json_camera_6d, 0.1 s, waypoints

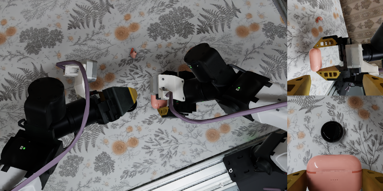R 47 4 699, -69 14 71, -2 -98 18, 60. L -40 -1 593, 79 -35 51, 51 -8 -85, 60. Camera 762, 1 -20 -98
{"right": {"position": [0.047, 0.004, 0.699], "rotation": [-0.722, -0.108, -0.684, -0.022, -0.984, 0.179], "gripper": 0.060}, "left": {"position": [-0.040, -0.001, 0.593], "rotation": [-0.343, -0.932, -0.113, 0.513, -0.085, -0.854], "gripper": 0.060}}

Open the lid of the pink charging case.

{"right": {"position": [0.027, -0.009, 0.665], "rotation": [-0.470, -0.045, -0.882, -0.074, -0.993, 0.090], "gripper": 0.054}, "left": {"position": [-0.030, -0.007, 0.613], "rotation": [-0.343, -0.931, -0.123, 0.508, -0.074, -0.858], "gripper": 0.060}}
